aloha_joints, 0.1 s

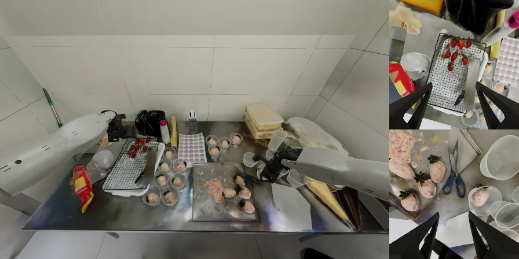R joints -76 -66 104 101 -63 -54 13, 537 -314 127, 13 12 -98, 73 -68 1, 60. L joints 60 65 -66 -89 126 44 -56, 681 450 269, 41 11 -91, 26 -97 0, 89. Torso joints -176. Base. Camera 151 61 780, 77 1 -64, 1 -100 0
[1.044, 1.140, -1.146, -1.552, 2.206, 0.776, -0.971, 0.99, -1.322, -1.146, 1.813, 1.762, -1.108, -0.941, 0.220, 0.67, -0.176, 0.000, 0.000, 0.000]

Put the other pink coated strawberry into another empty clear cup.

[1.044, 1.140, -1.146, -1.552, 2.206, 0.776, -0.971, 0.99, -1.324, -1.164, 1.837, 1.829, -1.161, -0.941, 0.141, 0.68, -0.176, 0.000, 0.000, 0.000]
